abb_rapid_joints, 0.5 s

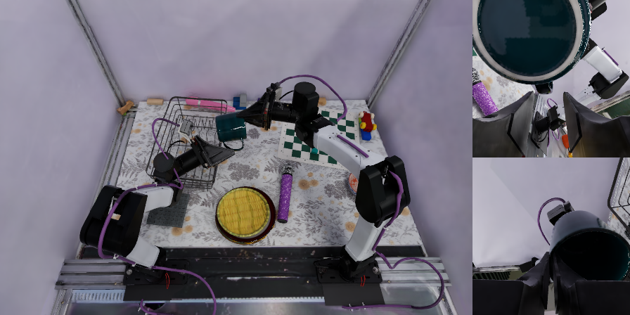R joints 24 103 83 14 -51 88, 374 33 335, 25 97 -6, -5 -5 -100, 6. L joints -17 86 29 76 46 -77, 291 70 263, 43 -87 24, -51 -2 86, 36. Camera -185 50 917, 57 0 -82, -1 -100 0
T_ROB_R: MoveAbsJ [24.1,103.1,82.9,14.3,-50.9,88.0], vmax, fine, tool0;
T_ROB_R: g_MoveTo 5.6;
T_ROB_L: MoveAbsJ [-16.5,85.5,29.5,76.1,45.7,-77.3], vmax, fine, tool0;
T_ROB_L: g_MoveTo 35.9;

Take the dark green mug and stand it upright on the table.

T_ROB_R: MoveAbsJ [22.9,102.6,82.7,15.0,-53.3,86.7], vmax, fine, tool0;
T_ROB_R: g_MoveTo 0.0;
T_ROB_L: MoveAbsJ [-10.9,82.6,24.4,79.3,51.1,-80.6], vmax, fine, tool0;
T_ROB_L: g_MoveTo 35.6;
